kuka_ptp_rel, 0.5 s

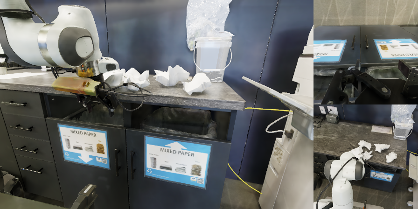R joints 8 23 1 -144 4 184 5, 521 80 -68, 28 6 -96, 0 100 6, 88. Camera 35 -250 151, 93 21 -31, 23 -97 2

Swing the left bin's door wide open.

PTP_REL {A1 2.61, A2 13.07, A3 -0.19, A4 1.36, A5 5.29, A6 16.94, A7 -2.86}
